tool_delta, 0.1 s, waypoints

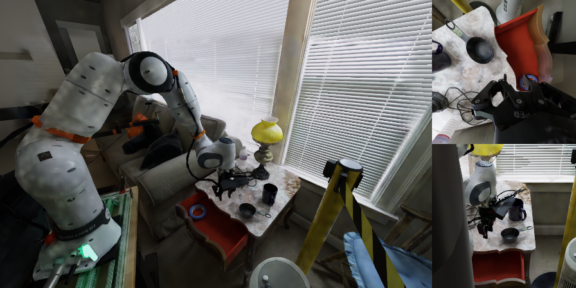R 47 633 611, 1 100 0, -93 1 -36, 49. Camera 744, 0 45 89, 100 0 0

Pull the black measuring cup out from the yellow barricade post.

R518469506498500483504
